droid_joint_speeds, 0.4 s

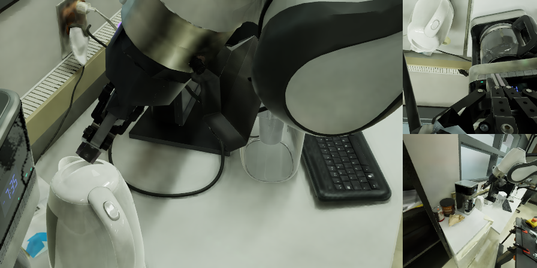R joints -3 -3 1 -129 -8 157 11, 638 -15 330, 52 -5 -85, 7 100 -2, 0. Camera 441 442 711, 14 -79 -60, -98 -18 0

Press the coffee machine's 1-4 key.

[0.00, 0.00, 0.00, 0.00, 0.00, 0.00, 0.00, 1.00]
